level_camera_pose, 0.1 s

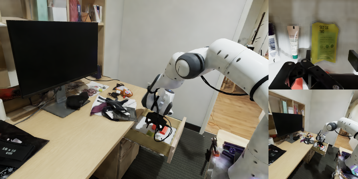R 217 755 961, -16 98 9, -87 -18 45, 71. Camera 597, 5 42 91, 99 -12 0
R554689490484598509413482545071

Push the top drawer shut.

R557671482484599499412486546065
